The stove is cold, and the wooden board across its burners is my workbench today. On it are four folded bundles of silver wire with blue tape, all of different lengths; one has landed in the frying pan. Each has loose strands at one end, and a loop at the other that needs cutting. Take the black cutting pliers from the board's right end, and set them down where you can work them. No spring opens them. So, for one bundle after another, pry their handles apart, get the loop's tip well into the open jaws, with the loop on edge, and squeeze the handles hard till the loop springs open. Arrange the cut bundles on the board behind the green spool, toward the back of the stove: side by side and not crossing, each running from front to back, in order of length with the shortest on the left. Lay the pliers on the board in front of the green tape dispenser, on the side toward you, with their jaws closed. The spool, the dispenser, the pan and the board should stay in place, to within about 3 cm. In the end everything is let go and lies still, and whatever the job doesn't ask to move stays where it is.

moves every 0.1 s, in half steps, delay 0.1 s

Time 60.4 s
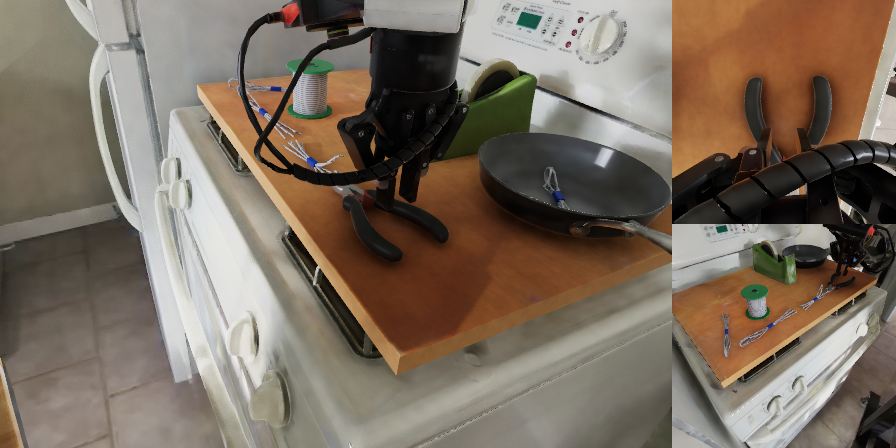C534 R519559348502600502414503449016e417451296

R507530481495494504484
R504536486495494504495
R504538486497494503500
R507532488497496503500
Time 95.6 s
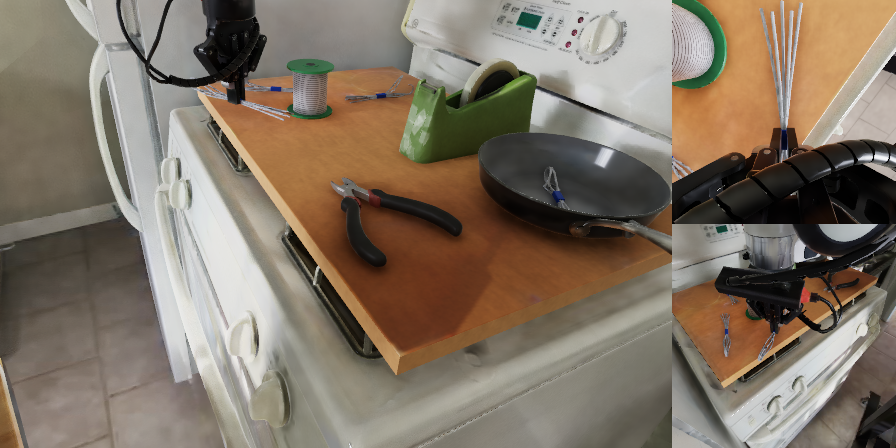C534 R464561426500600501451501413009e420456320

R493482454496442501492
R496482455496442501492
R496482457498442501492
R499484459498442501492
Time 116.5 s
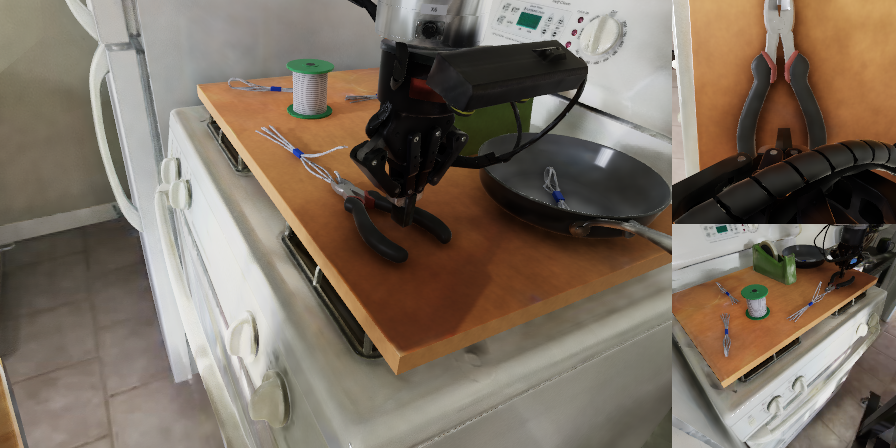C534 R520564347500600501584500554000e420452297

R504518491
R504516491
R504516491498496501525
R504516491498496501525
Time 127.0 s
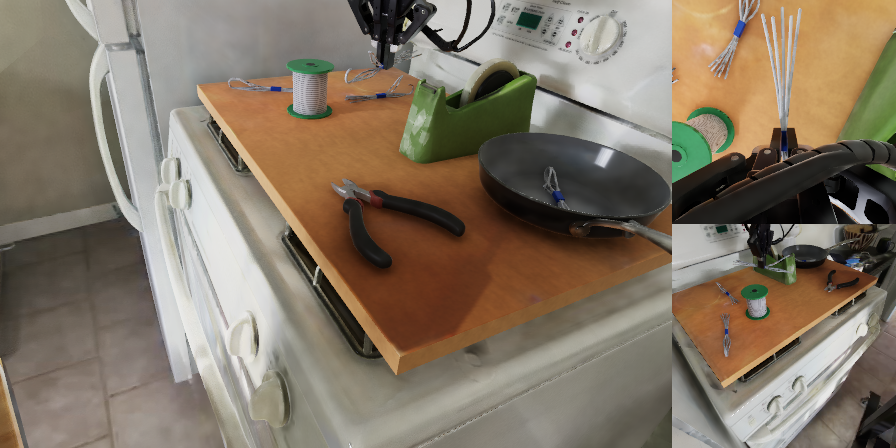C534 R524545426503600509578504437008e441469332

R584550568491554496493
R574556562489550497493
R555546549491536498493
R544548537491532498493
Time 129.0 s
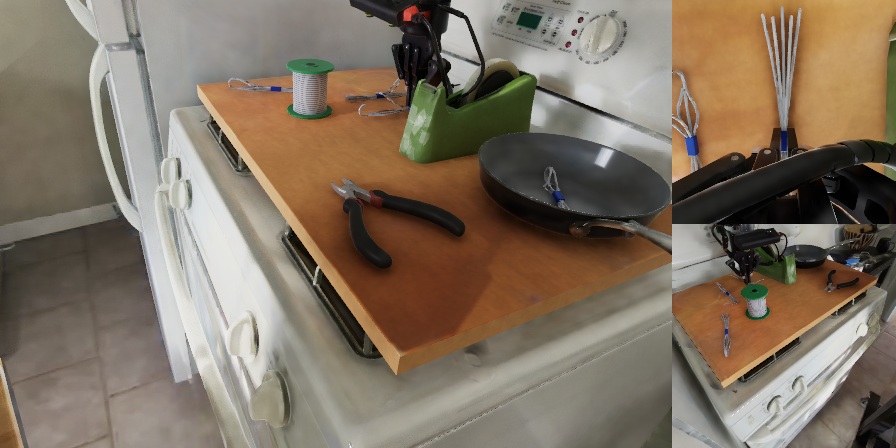C534 R537564437505600504543502410008e452490346

R505508505
R505506505
R505502505
R505498503
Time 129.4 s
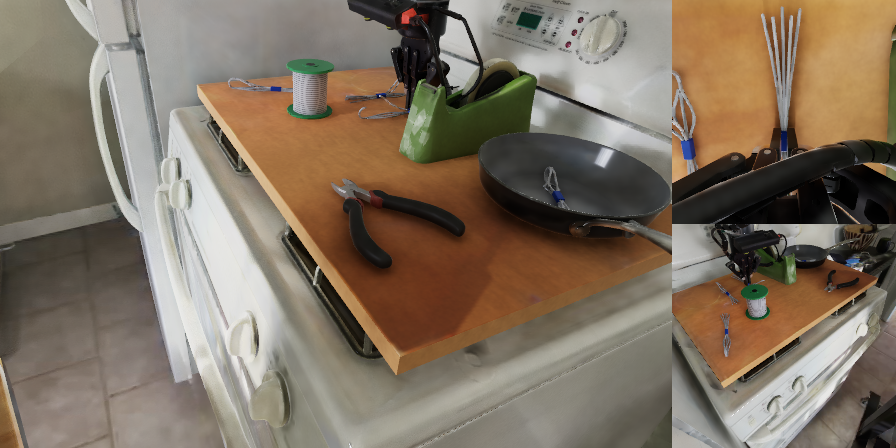C534 R537566437506600503543500410008e452491347

R505496503
hold
hold
hold
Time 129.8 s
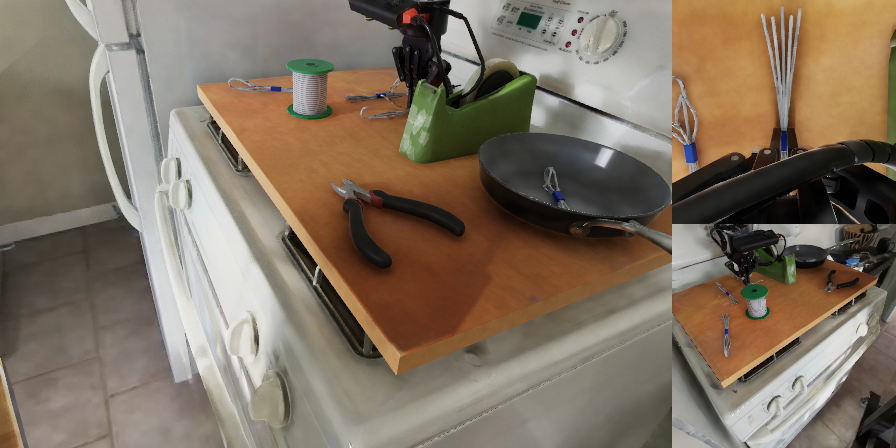C534 R538565438507600504543500410008e452491348

R497502497
R497502497
R497500497
R497500497
R497498497
R497498497
R497498497
hold
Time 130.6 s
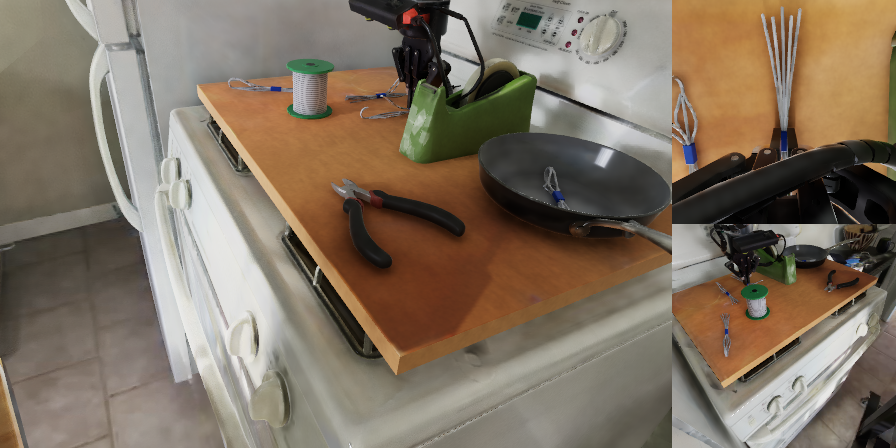C534 R538565437506600503543500410008e452492348

hold
R499498498500500500516
R498498499500500500516
R498498499500500500515
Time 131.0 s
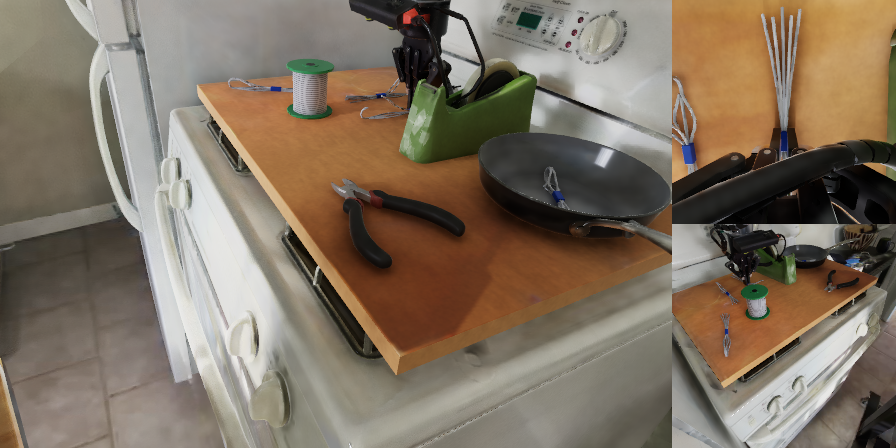C534 R538566437506600503543500410018e452492348

R498498499500500500505
hold
hold
hold
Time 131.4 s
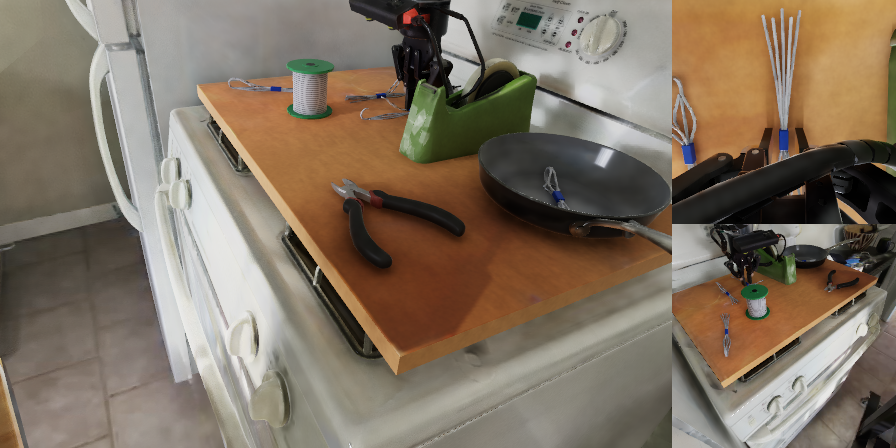C534 R538565437506600503543500410023e452492348

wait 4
R498484499
R498464499
R476444526499508498500
R457430552501514498500
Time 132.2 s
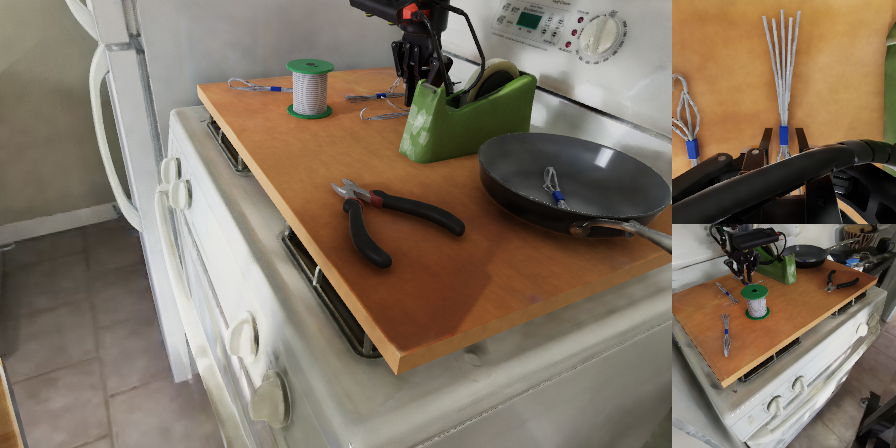C534 R537562437506600503542500409023e451491348

R439444569501518496507
R432464575498518494507
R433484571498518494505
R435496562496518495500
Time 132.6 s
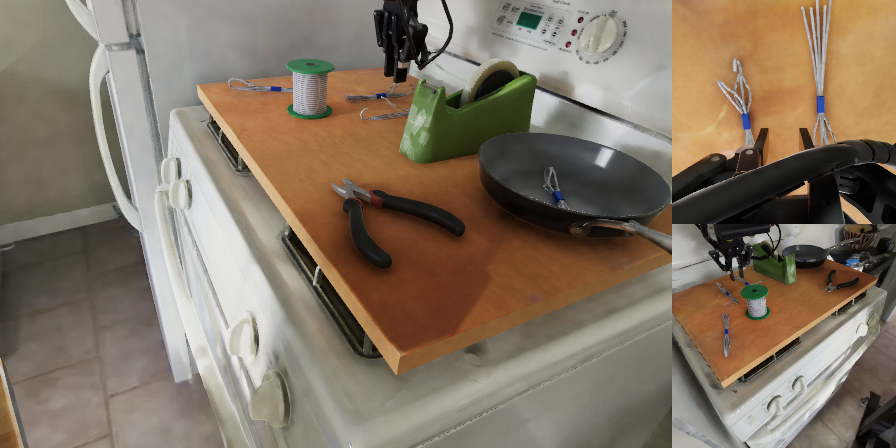C534 R525553447506600504534502406031e448491350

R439504555496520493500
R438508551496520493500
R433510544494520493505
R429510537495520495505
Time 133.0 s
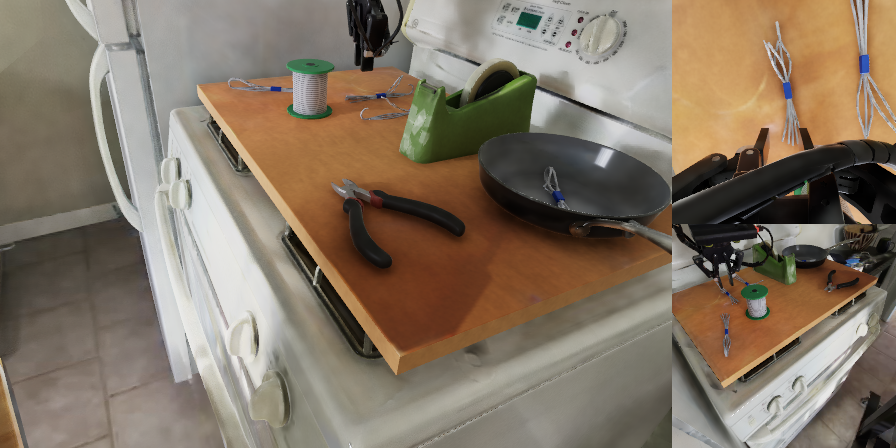C534 R513553456505600504524503403031e443490353

R428510531495520495500
R424510519495520495500
R421508506493520498500
R418506498493518498500
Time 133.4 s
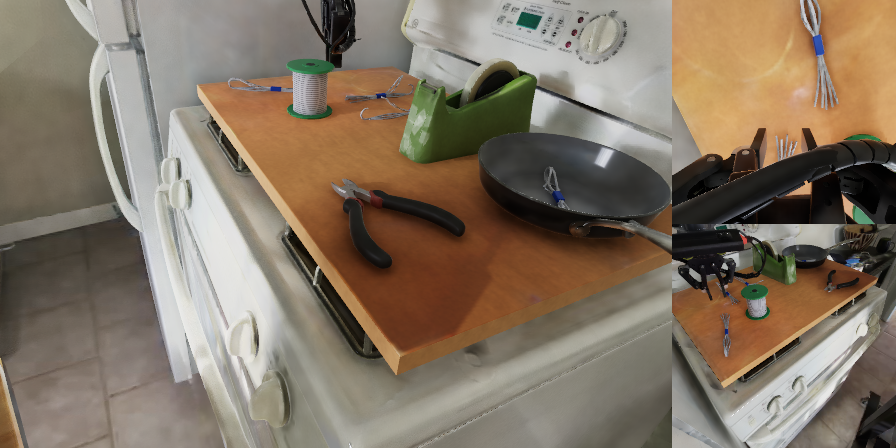C534 R499554462504600502514502401035e438489355

R416506489496518499500
R418510484496518501500
R426514480498516501500
R445514480500514500500
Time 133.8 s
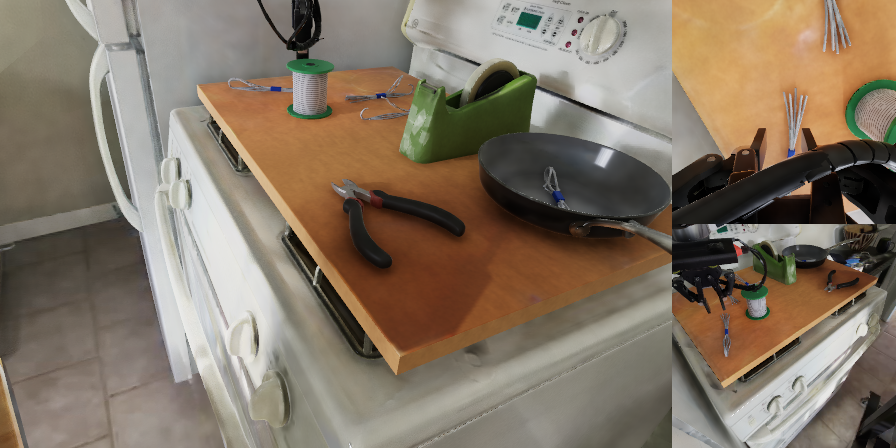C534 R486555461501600499505499400035e433484354

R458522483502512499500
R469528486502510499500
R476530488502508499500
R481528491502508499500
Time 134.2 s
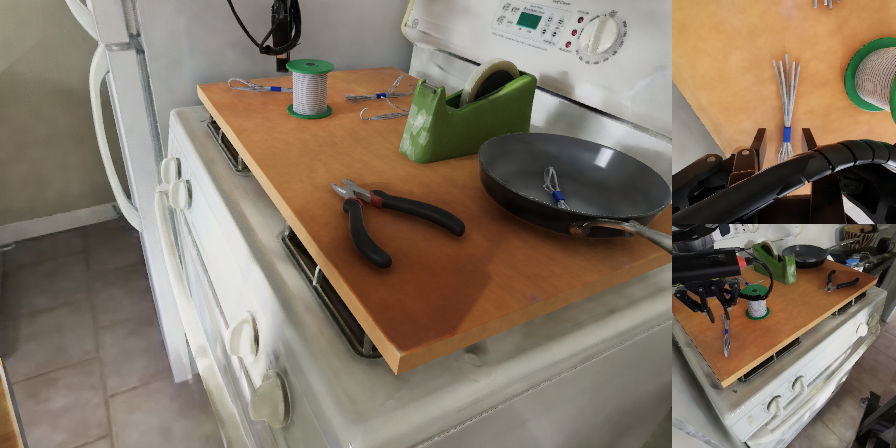C534 R479558459500600498500498400035e429480352

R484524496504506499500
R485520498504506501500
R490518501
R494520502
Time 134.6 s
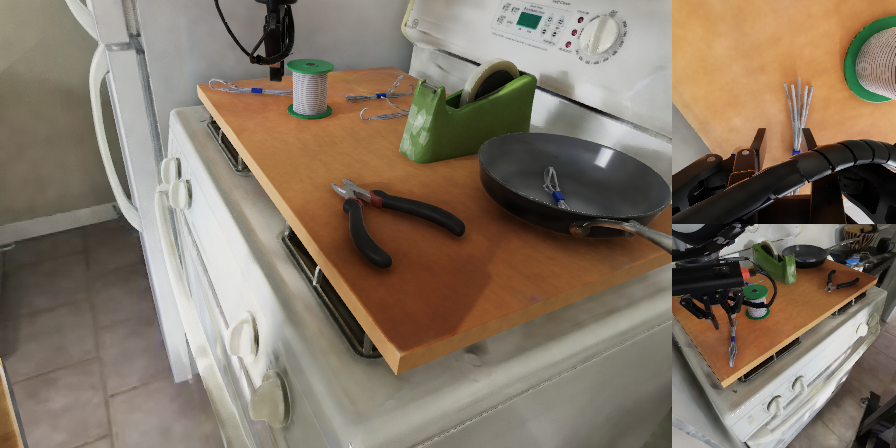C534 R477561458499600498498498400035e428479351

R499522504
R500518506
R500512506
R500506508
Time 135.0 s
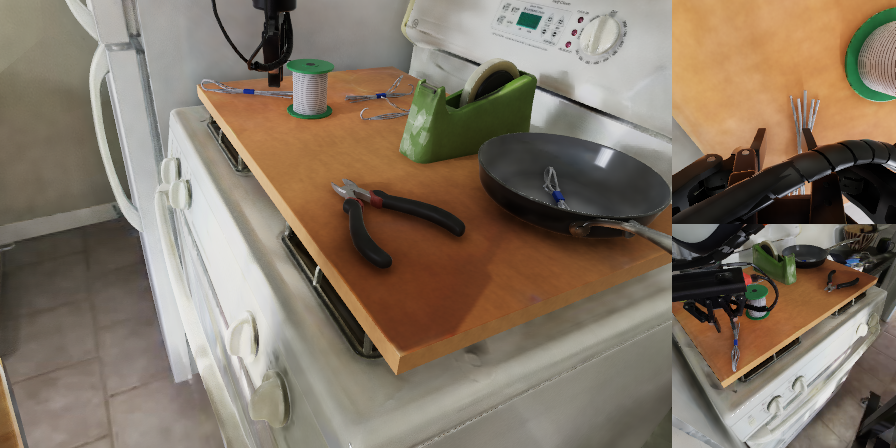C534 R477563457499600498497498400035e428478351

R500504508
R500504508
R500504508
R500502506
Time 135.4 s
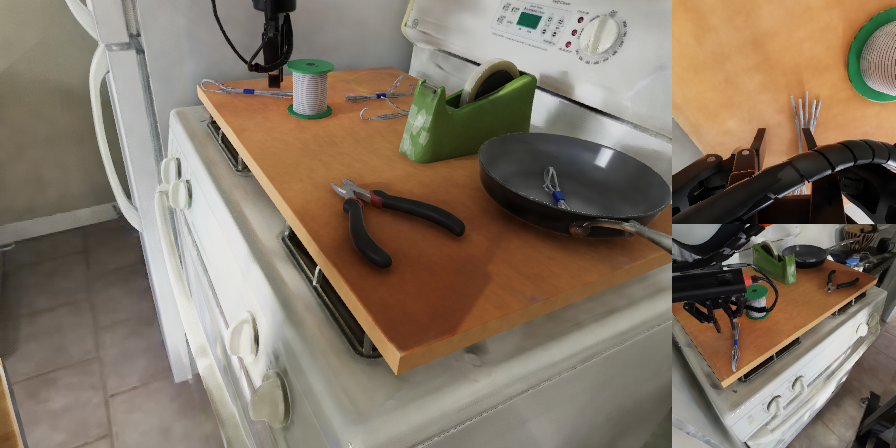C534 R477563458499600499497499400035e428478350

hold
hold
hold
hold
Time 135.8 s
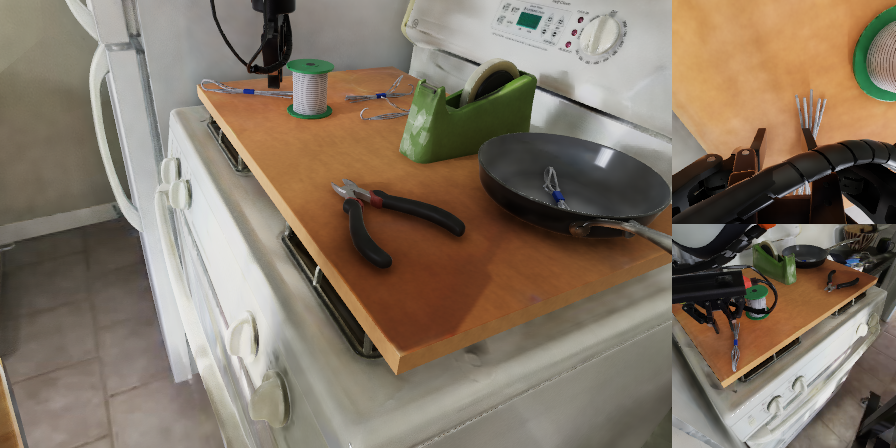C534 R476563459499600500497500400035e428478350

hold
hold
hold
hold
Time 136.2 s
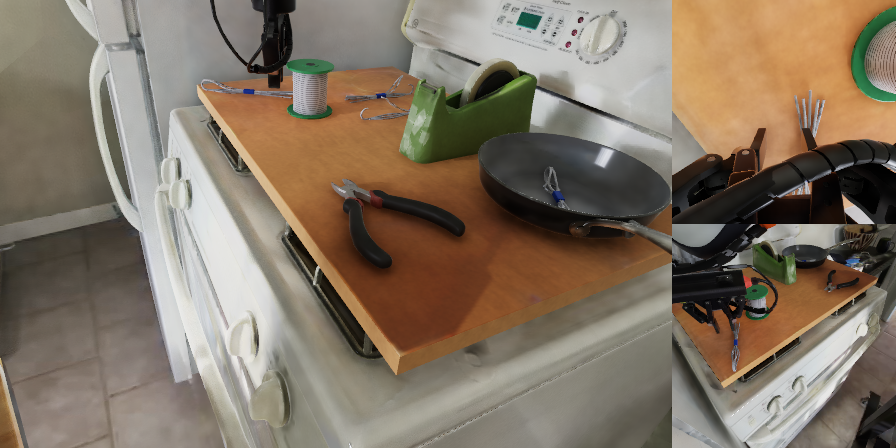C534 R477563458500600500497500400035e428478350

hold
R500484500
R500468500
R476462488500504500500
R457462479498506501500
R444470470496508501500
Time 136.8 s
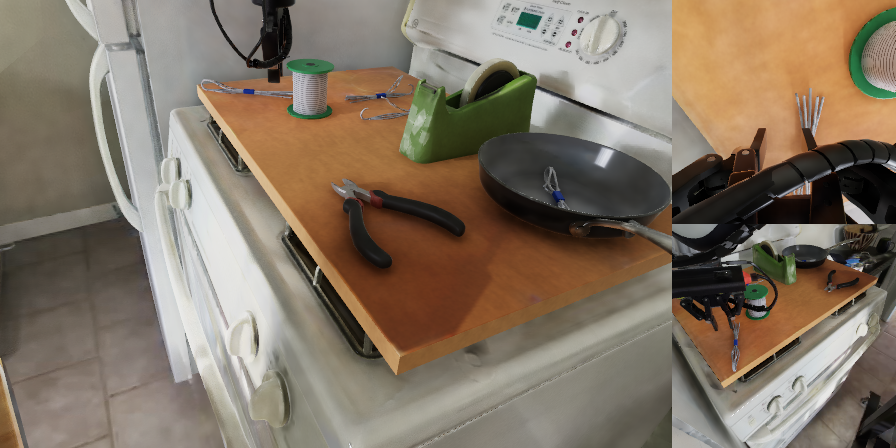C534 R475559459500600502495502400035e427476349

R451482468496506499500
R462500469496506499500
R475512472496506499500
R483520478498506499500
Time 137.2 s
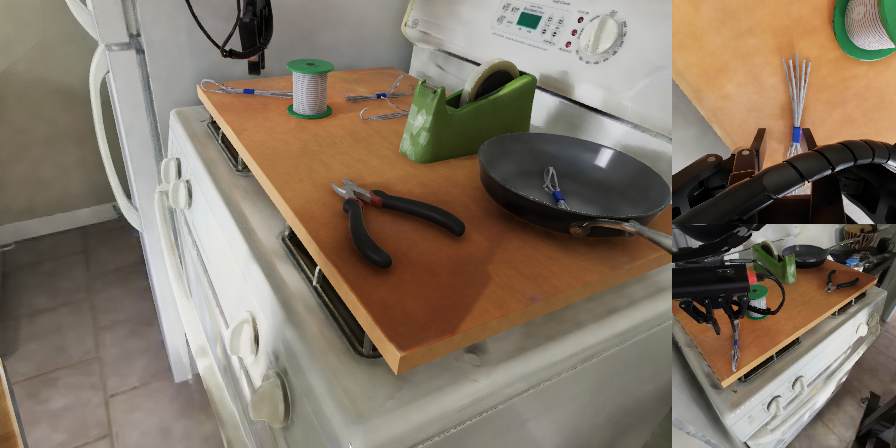C534 R468558456499600500492500400035e424472346

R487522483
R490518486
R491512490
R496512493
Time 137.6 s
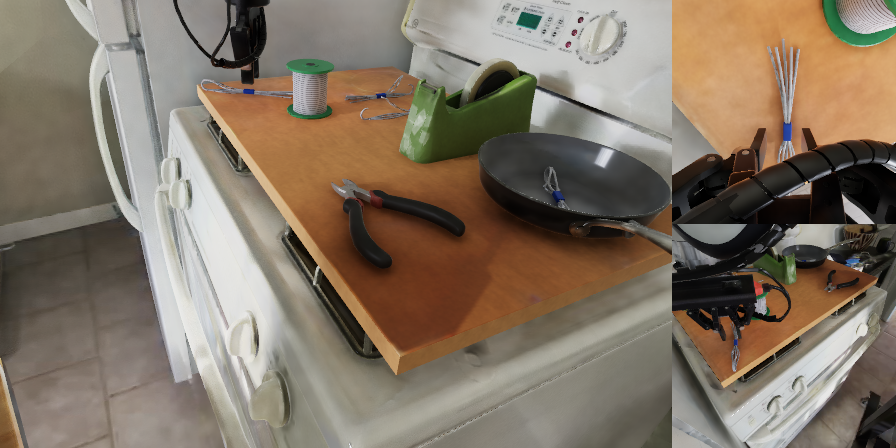C534 R466561454498600500490500400035e423471344

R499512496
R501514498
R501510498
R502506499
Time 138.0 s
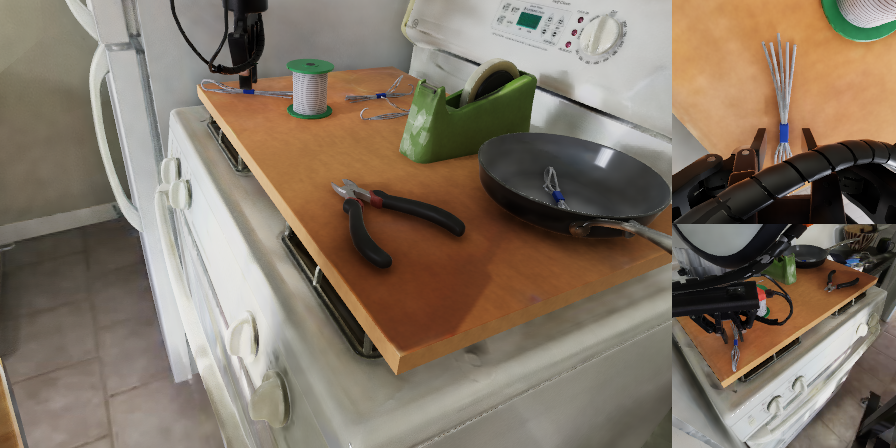C534 R465563453498600500490500400035e423471344

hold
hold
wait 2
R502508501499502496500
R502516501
